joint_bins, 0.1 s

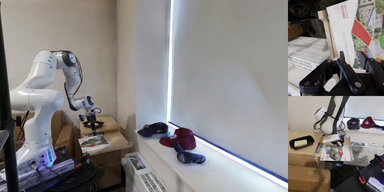R joints 36 33 -16 -124 -17 131 76, 450 75 54, -22 -47 -85, 64 58 -49, 34. Camera -377 -814 531, 88 45 -13, 46 -89 1

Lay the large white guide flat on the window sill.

133 127 131 126 120 122 121 101
